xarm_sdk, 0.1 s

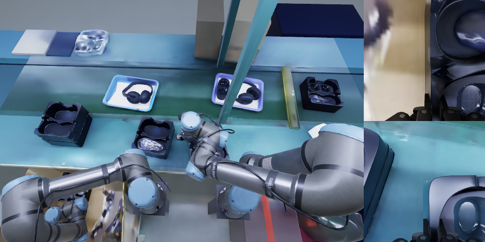R 292 22 120, 18 -1 -98, 15 -99 4, 11. L -98 728 -343, -1 3 -100, -7 100 3, 11. Camera -96 33 1068, 46 3 -89, 5 -100 -1
right.set_servo_cartesian([291.7, 22.2, 120.1, 177.9, -10.0, 8.9])
right.set_gripper_position(105)
left.set_servo_cartesian([-97.9, 728.2, -343.4, 178.0, -0.2, -176.1])
left.set_gripper_position(110)

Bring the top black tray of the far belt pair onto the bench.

right.set_servo_cartesian([292.9, 22.5, 89.8, 177.9, -10.1, 8.9])
right.set_gripper_position(2)
left.set_servo_cartesian([-98.1, 728.1, -343.6, 178.0, -0.2, -176.0])
left.set_gripper_position(1)
